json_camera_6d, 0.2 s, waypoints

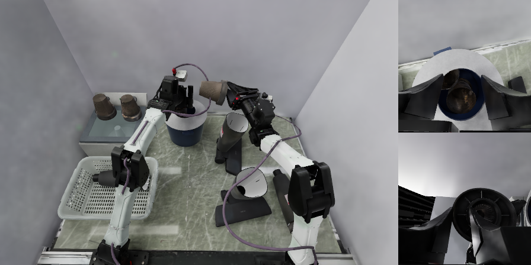R 121 -184 783, -36 -85 39, -25 49 83, 31. L -69 -157 937, 29 -39 87, 96 15 -26, 71. Camera 867, 2 -63 -78
{"right": {"position": [0.121, -0.184, 0.783], "rotation": [0.898, -0.204, 0.391, -0.251, 0.493, 0.833], "gripper": 0.031}, "left": {"position": [-0.069, -0.157, 0.937], "rotation": [0.026, -0.908, -0.418, 0.955, 0.146, -0.257], "gripper": 0.071}}

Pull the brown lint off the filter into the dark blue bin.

{"right": {"position": [0.119, -0.183, 0.783], "rotation": [0.896, -0.218, 0.387, -0.241, 0.494, 0.835], "gripper": 0.000}, "left": {"position": [-0.071, -0.144, 0.928], "rotation": [0.030, -0.933, -0.358, 0.956, 0.132, -0.263], "gripper": 0.087}}
